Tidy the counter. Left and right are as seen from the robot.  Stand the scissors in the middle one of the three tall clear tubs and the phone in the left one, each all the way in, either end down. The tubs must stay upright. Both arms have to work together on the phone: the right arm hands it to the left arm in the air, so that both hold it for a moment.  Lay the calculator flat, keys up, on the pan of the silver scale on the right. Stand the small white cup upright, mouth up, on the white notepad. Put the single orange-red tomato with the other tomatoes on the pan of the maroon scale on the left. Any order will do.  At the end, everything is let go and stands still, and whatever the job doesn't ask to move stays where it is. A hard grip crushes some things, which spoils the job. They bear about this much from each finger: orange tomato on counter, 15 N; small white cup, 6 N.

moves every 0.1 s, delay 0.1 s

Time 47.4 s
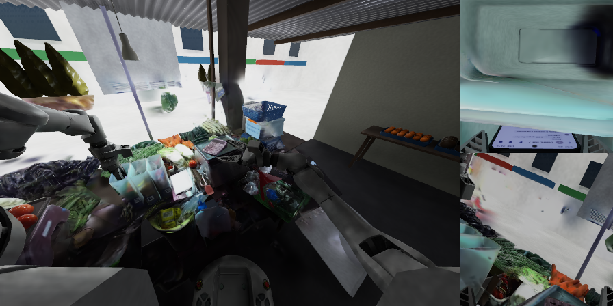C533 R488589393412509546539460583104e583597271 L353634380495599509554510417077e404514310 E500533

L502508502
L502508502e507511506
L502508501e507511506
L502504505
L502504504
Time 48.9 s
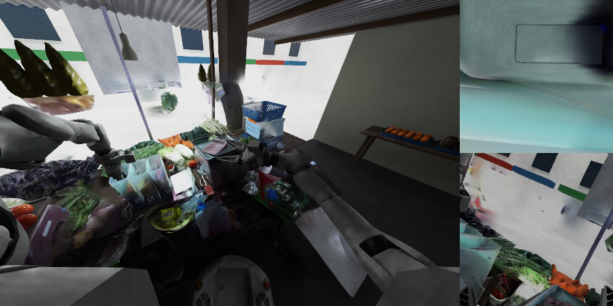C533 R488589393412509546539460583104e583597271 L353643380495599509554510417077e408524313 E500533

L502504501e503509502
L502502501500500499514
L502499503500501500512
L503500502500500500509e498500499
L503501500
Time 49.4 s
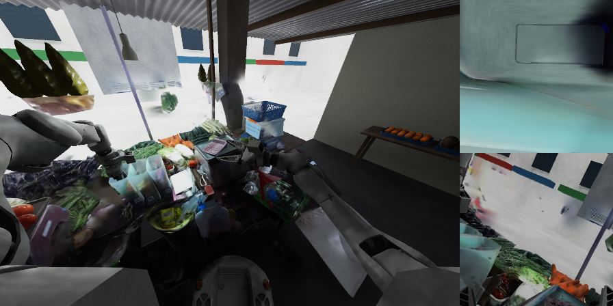C533 R488589393412509546539460583104e583597271 L353643381495599510553510416087e410526314 E500533

L499502497
hold
L502500501
L502500501
hold
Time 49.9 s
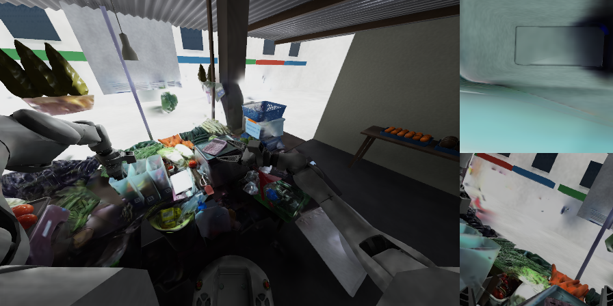C533 R488589393412509546539460583104e583597271 L353643381496599509554510417088e409526314 E500533

hold
hold
hold
hold
hold
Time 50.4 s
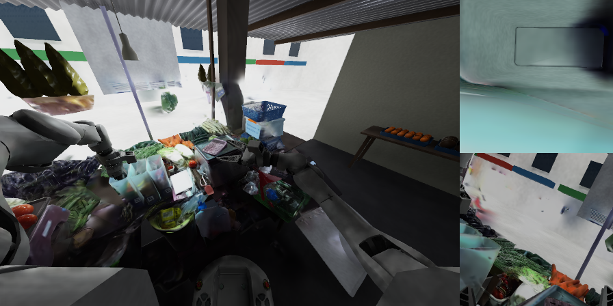C533 R488589393412509546539460583104e583597271 L353644381495599509554510417088e409523313 E500533

L500477499
L501455498
L503440505
L504437507
L507439504503498500500
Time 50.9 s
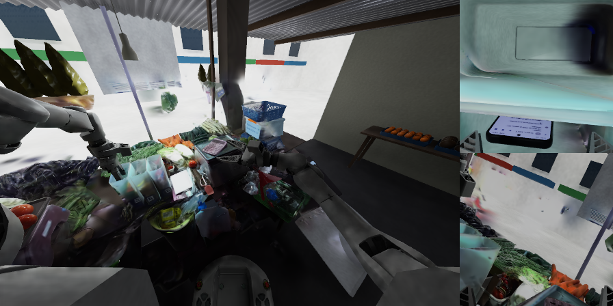C533 R488589393412509546539460583104e583597271 L353625379495600508554509416088e404507307 E500533

L511441502505495500500
L522446502508489500500e479449455
L529451502510485500500e476457448
L526470500508488499494
L518485501506494499494
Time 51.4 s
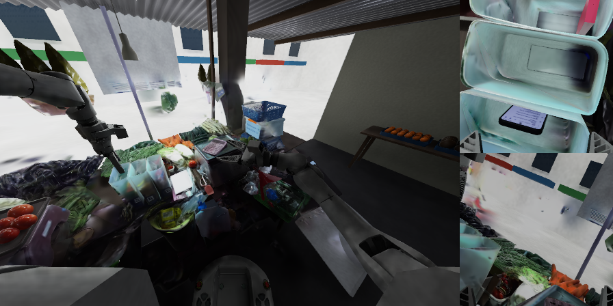C533 R488589393412509546539460583104e583597271 L362603377492598516568517429086e397488292 E500533

L517494501505496498488
L518496500504495497488
L517496500503495497488
L517495501503496498488e491503487
L514496501503496499488e491505488
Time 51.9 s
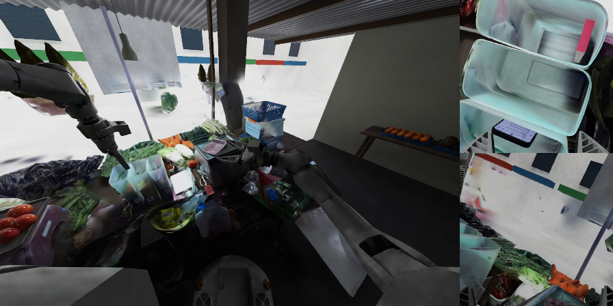C533 R488589393412509546539460583104e583597271 L371600378494597522574520435062e393486285 E500533

L511503497502496498488
L515504498503497498493
L517502500503497497500
L518501500503497497500
L517502501503496497500
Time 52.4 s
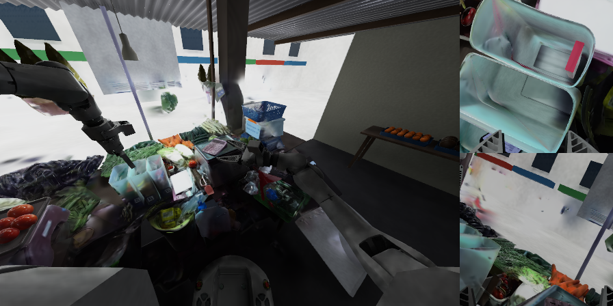C533 R488589393412509546539460583104e583597271 L376601378495596526578521441050e390488280 E500533

L518502500503496497500
L516504499503497498500
L514504498502498498500e500497496
L514503499502497497500e501495498
L516495506504498498500
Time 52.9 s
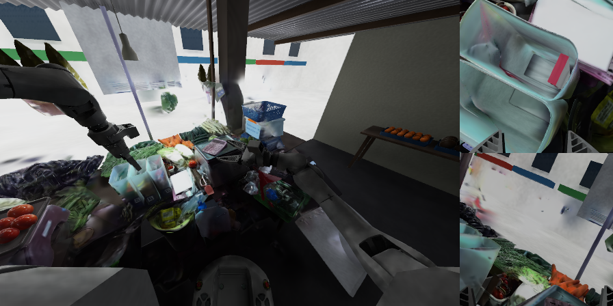C533 R488589393412509546539460583104e583597271 L383603377497595530583519447050e388490277 E500533

L518499504504498498500
L517502500503497497500
L517503498502496497500e499498496
L516504499502496497500e501496498
L516498505504498498500
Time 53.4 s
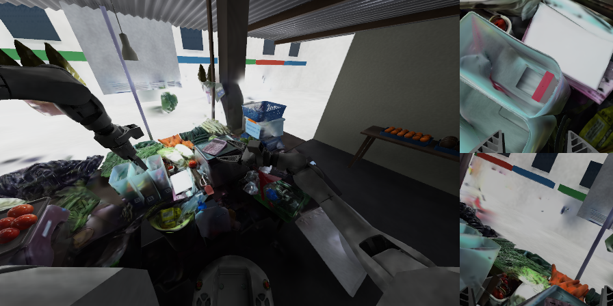C533 R488589393412509546539460583104e583597271 L391605377498594534587518453050e387490275 E500533

L515498504504498498500
L516500502503498498500
L516502500502497497500e500497498
L517504499502497497500e501497498
L517498505505497498500
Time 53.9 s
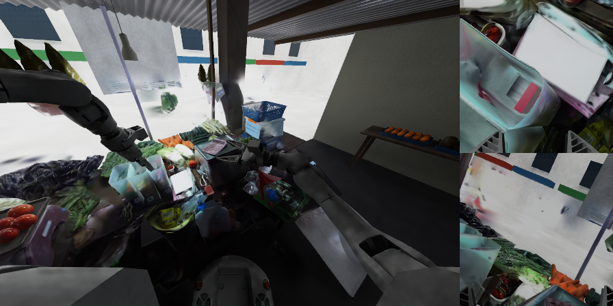C533 R488589393412509546539460583104e583597271 L397606377500593538589517459050e386491274 E500533

L518499503504497498500
L518502501503497497500
L518502503504497497500
L516502502503497497500e499500498
L515502502503497497500e501498500
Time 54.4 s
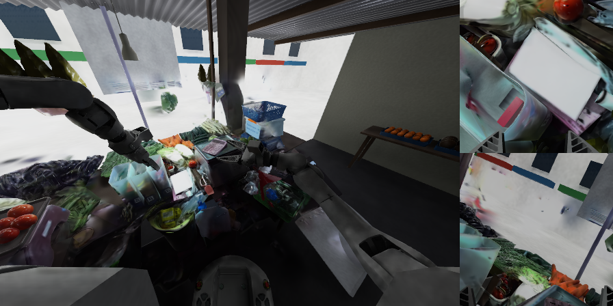C533 R488589393412509546539460583104e583597271 L405608377500591542592516465050e384493272 E500533

L515500505504497498500
L517501504504497498500
L517504502503496498500
L517506501502496497500
L516506501502497497500
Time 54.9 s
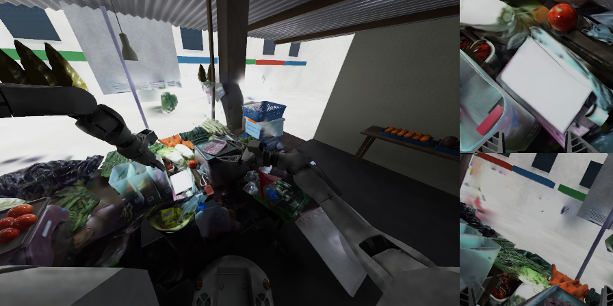C533 R488589393412509546539460583104e583597271 L411609378500588547595515471050e384494272 E500533

L516506501503496497500
L514504501503497498500
L514506501502497498500
L514508501502496498500
L514509501502496498500
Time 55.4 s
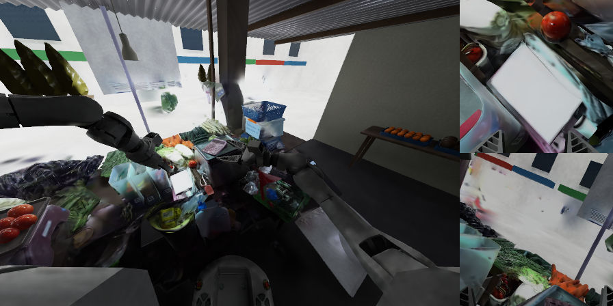C533 R488589393412509546539460583104e583597271 L417612379499586551596514478050e384496273 E500533

L515509501502496498500
L515509501502496498500
L515509501502496498500
L514509501502496498500
L512508500502497498500
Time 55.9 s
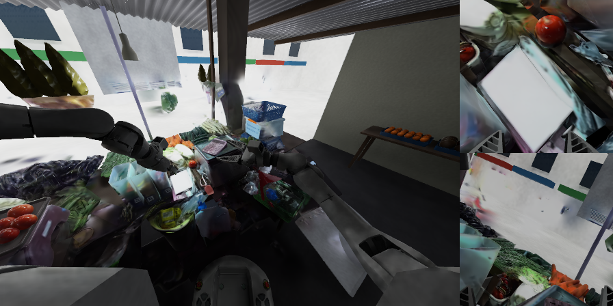C533 R488589393412509546539460583104e583597271 L423617380498584554598512485050e385498277 E500533

L512508500502496498500
L512508501502496498500e505498512
L513510500501496498500e507498514
L512508501502496498500
L513511500502496498500
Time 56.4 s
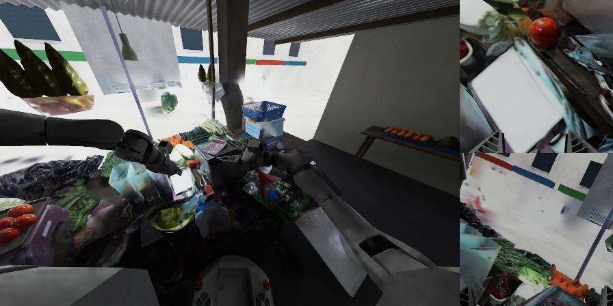C533 R488589393412509546539460583104e583597271 L428621381497582557599510491050e387499282 E500533

L513511500501495498500
L513511499501495498500
L510510499501497499500
L510510498501497499500
L511509500502496499500
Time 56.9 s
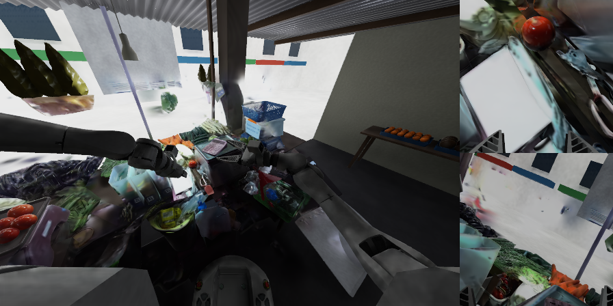C533 R488589393412509546539460583104e583597271 L434625382495580559600508497050e389501288 E500533

L513511499501495498500e512501519
L513512498501495498500e513501519
L512510500502496499500
L512511499501496498500
L511512498501496498500
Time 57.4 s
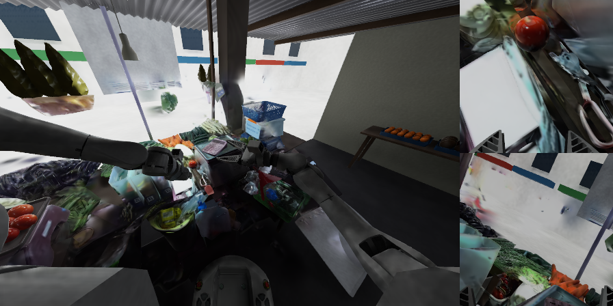C533 R488589393412509546539460583104e583597271 L440629383493578562600505504050e394502296 E500533

L509511498501496499500
L509509498501496499500e516501517
L508508498501497499500e517498517
L509506500501497499500
L508506500501497499500
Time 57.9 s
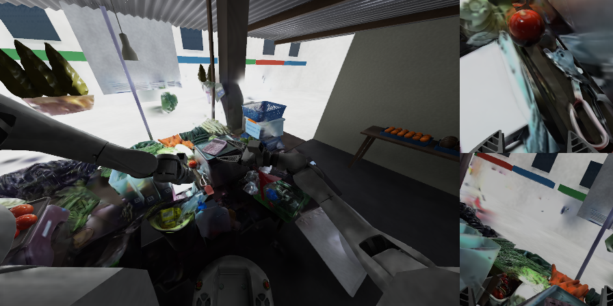C533 R488589393412509546539460583104e583597271 L444633383491577563599503510050e400505304 E500533

L505507499501497499500
L504506499e514499511
L504504500501498500500e516496512
L504500503501498500500
L502502501501497499500
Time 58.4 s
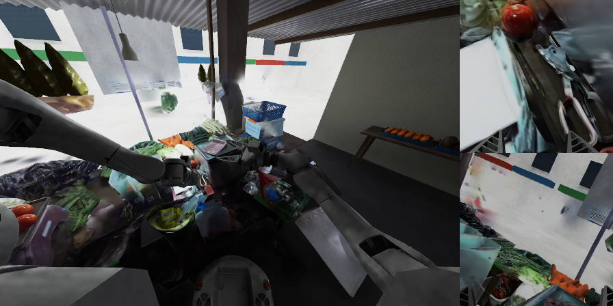C533 R488589393412509546539460583104e583597271 L447636383490576564599502512050e406505309 E500533

L501503500501497499500
L501504500e515497510
L502503501500498500500e518494511
L503499504
L503501503501498500500
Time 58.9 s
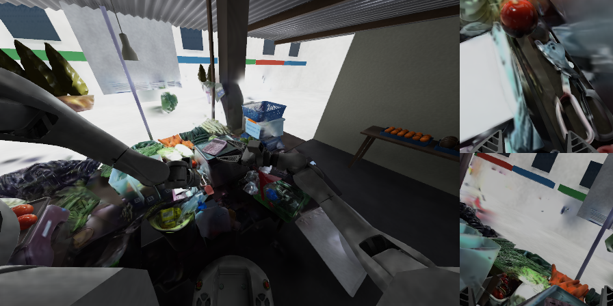C533 R488589393412509546539460583104e583597271 L449637383490576564599501515050e411506312 E500533

L502503501501497499500
L501504499501497499500e514500508
L500503500e517497509
L503500502
L501500502
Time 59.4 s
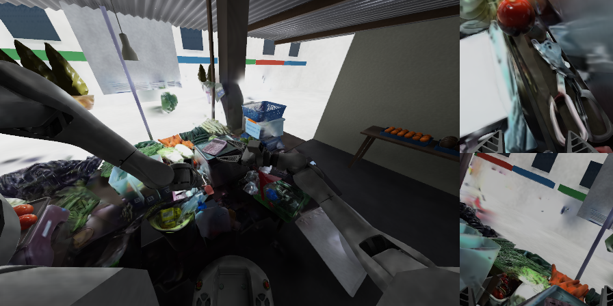C533 R488589393412509546539460583104e583597271 L451639384489575565599500517050e415506315 E500533

L498500500
L497500500
L497500500
L497500500
L497500500
L498500500
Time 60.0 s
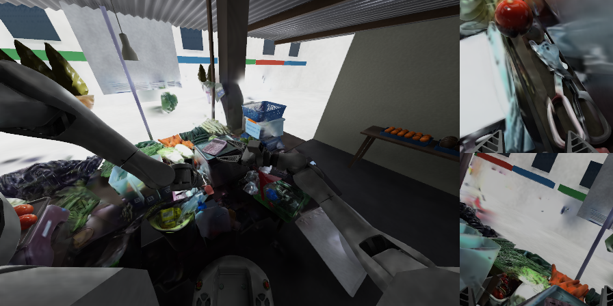C533 R488589393412509546539460583104e583597271 L451639384489575565599500517050e416506316 E500533

hold
hold
L502502505504499501510
L505505510508500501510
L510507511509502501507
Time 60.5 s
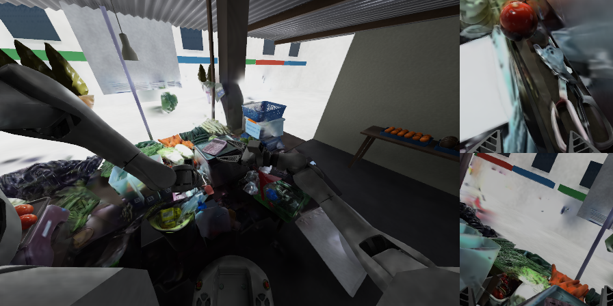C533 R488589393412509546539460583104e583597271 L451639386487571569598500518057e419509318 E500533

L506507506506501501500e525515513
L507507506507501501500e530516513
L511505511509502501500
L512507511509502502500
L508507507506502502500
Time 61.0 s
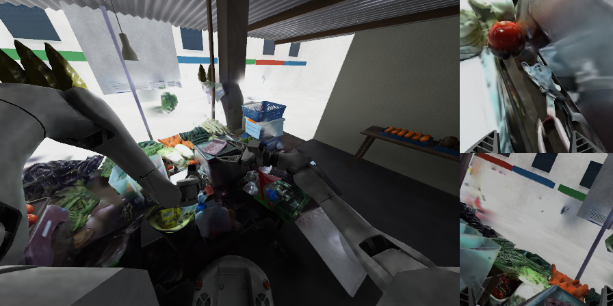C533 R488589393412509546539460583104e583597271 L454642391486560579598500518058e431520323 E500533

L509507506506502501500
L509506509509502501500e528526504
L510508509509502501500e530530503
L512506507507502501500
L507509504503501500500
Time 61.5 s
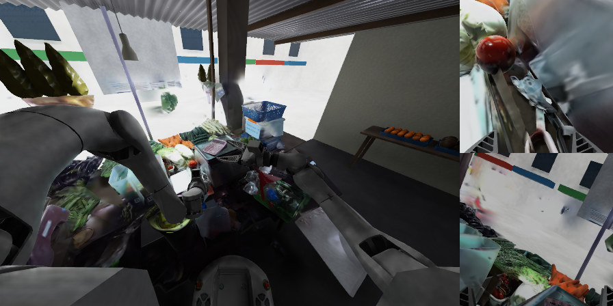C533 R488589393412509546539460583104e583597271 L456645396486549586599500516058e441531325 E500533

L506510503
L503507502
L501508501
L501509502
L501509502
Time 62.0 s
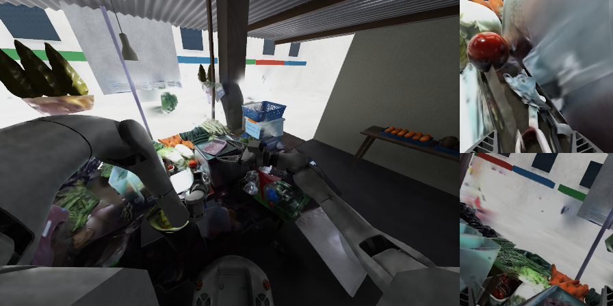C533 R488589393412509546539460583104e583597271 L457648397487548587599499516058e443536325 E500533

L501509500
L501508499
L501506499e495505499
L500504498e493503499
L496502497
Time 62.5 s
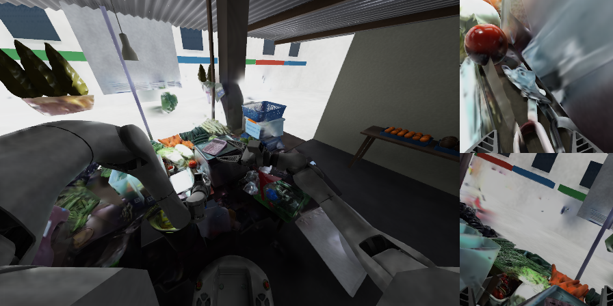C533 R488589393412509546539460583104e583597271 L457651398486548587599499516058e442538324 E500533

L496501497
L497501497
L497501496
L498500496
L498500497
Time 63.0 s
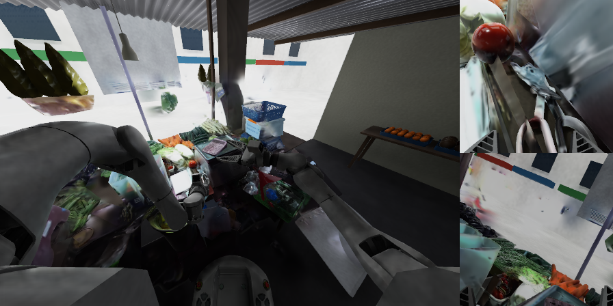C533 R488589393412509546539460583104e583597271 L455651396486548586599500516059e440539324 E500533

L498500497
L497500497
L497500497e488501498
L497500497e487501498
L496502496
